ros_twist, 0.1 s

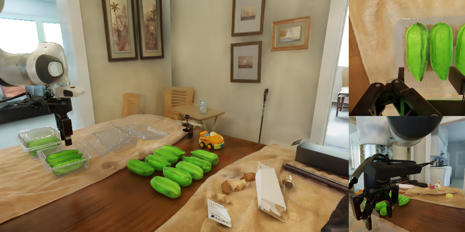R 403 396 134, 0 0 -100, 6 100 0, 66. Camera 201 -448 435, 64 72 -27, 75 -66 -2

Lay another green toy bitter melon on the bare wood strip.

twist: {linear: {x: 0.000, y: -0.009, z: -0.106}, angular: {x: -0.01, y: 0.03, z: 0.01}}
gripper: {position: 0.044}
